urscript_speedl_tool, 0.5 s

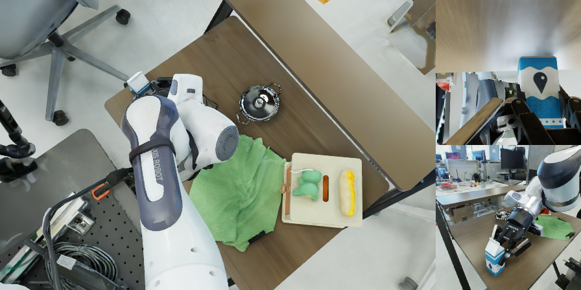R -193 789 349, -62 55 56, -69 -5 -72, 37. Camera 832, 0 97 25, 100 0 0

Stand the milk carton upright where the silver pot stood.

speedl(in_tool([-0.001, 0.000, -0.001, 0.00, 0.00, 0.00]), a=5)
rq_move(255)
